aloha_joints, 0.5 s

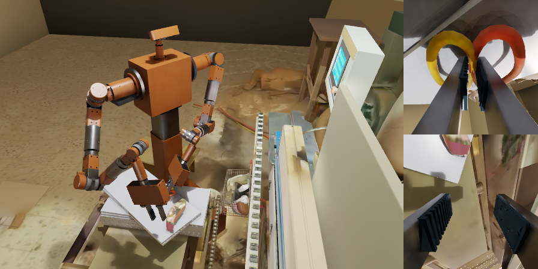R joints 137 -61 -109 -106 -139 -116 93, 511 -410 238, 38 4 -92, 83 42 36, 44. L joints -107 -120 151 -77 -21 81 -129, 317 -228 127, -10 -57 -82, 89 -42 18, 8. Camera 1233 -819 1195, -62 55 -56, 67 75 0
[-1.867, -2.095, 2.641, -1.337, -0.362, 1.415, -2.256, 0.09, 2.396, -1.064, -1.894, -1.845, -2.427, -2.033, 1.626, 0.50]

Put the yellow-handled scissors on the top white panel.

[-1.865, -2.108, 2.646, -1.281, -0.357, 1.373, -2.251, 0.00, 2.399, -1.070, -1.899, -1.847, -2.434, -2.036, 1.633, 0.50]
